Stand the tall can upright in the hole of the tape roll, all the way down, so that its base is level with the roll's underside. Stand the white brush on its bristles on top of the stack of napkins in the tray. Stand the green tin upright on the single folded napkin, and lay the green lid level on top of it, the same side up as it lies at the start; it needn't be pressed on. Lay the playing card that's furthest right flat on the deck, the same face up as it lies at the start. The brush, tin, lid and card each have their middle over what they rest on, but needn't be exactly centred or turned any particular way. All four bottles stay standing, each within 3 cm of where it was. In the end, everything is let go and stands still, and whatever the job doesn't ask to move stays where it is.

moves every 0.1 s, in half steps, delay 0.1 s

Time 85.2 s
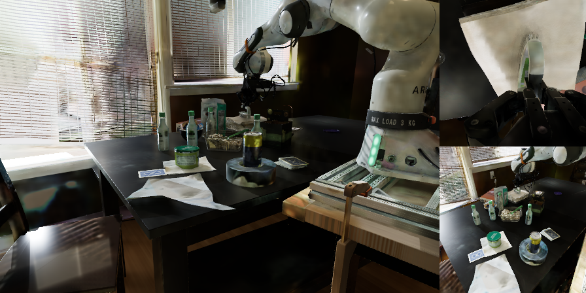C514 R536539626488593534406500466013e577450494

R502498499498502500540
R502498499500502500538
R500498500500502500529
R500500500500502500519
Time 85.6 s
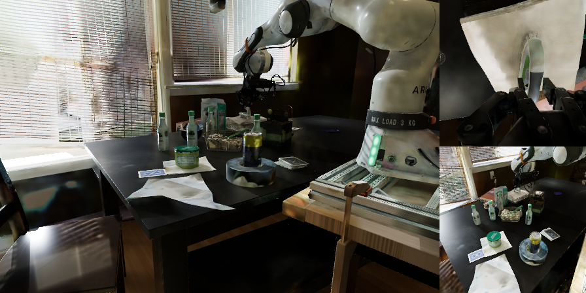C514 R537539626488593534406500466038e577450493

R500502498500502500510
hold
hold
hold
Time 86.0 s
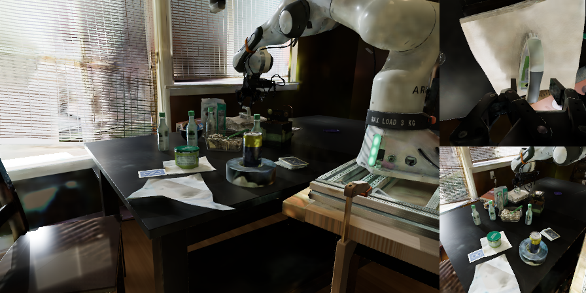C514 R537539626488593534406500466052e577450493

hold
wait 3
R500476498
R501450496
R505428487
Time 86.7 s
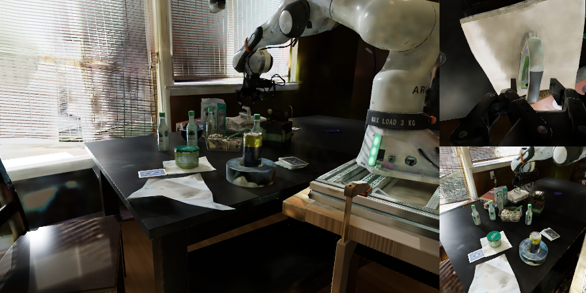C514 R536538626488593534406500467052e577449493

R508416475
R513414464
R515416456
R517420451
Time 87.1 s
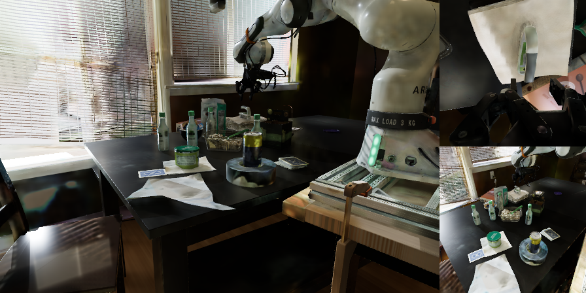C514 R537526626488593535406501467052e577442491

R517424449
R515450458
R510472468
R508492477
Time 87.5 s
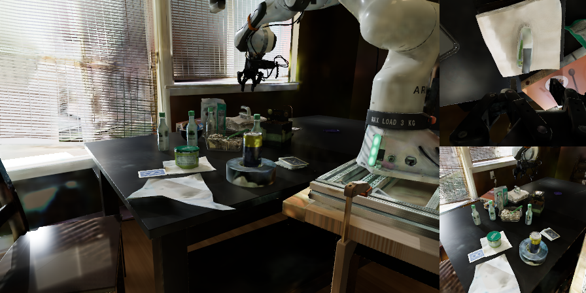C514 R538515621488593535406500467052e578432486

R506502485
R504504491
R501502494
R501498496
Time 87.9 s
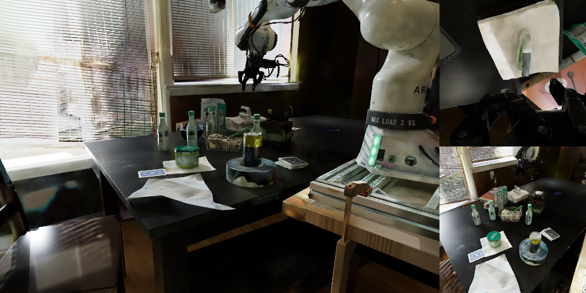C514 R539515619488593534405500467052e578430485

R500496498
R500496500
hold
hold
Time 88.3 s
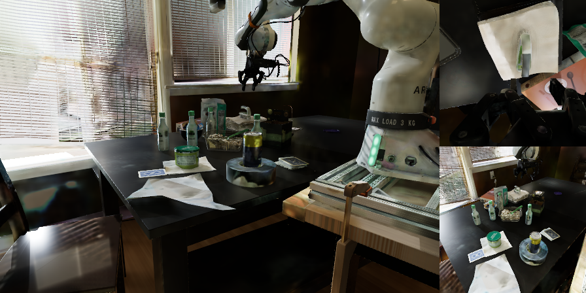C514 R539515619489593534406500467052e578429485

hold
hold
hold
hold
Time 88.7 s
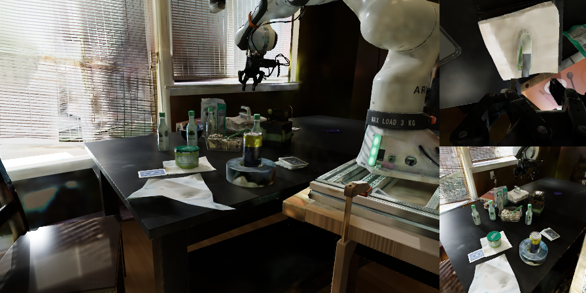C514 R539515619489593534406500467052e578429485

hold
hold
hold
hold
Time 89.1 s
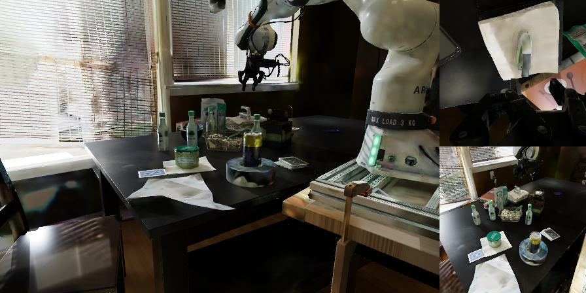C514 R539515619489593534406501466052e578429485

hold
hold
hold
hold
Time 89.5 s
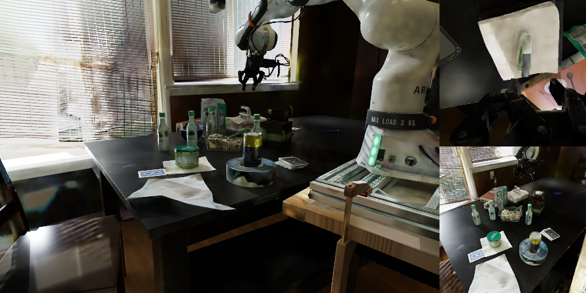C514 R539515619489593534406501466052e578429485

hold
hold
hold
hold
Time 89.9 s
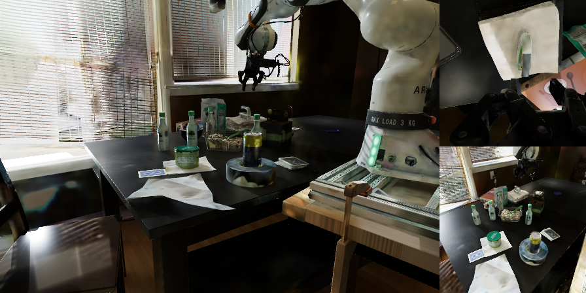C514 R539515619489593534406501466052e578429485

done
